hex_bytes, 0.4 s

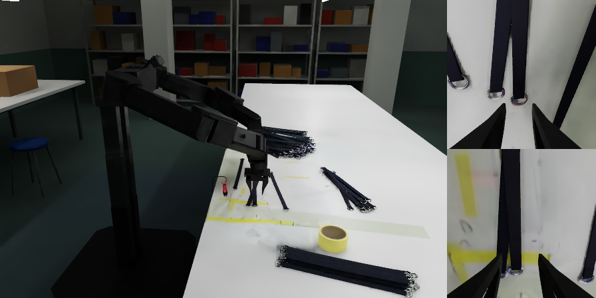R 135 653 1286, 1 100 -1, 100 -1 -9, 42. L 148 651 1571, 1 100 0, -100 1 6, 30. Camera 691, 0 34 94, 100 0 0

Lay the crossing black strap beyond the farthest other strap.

7F780080380080080090780E8007FB7FE805809B3B
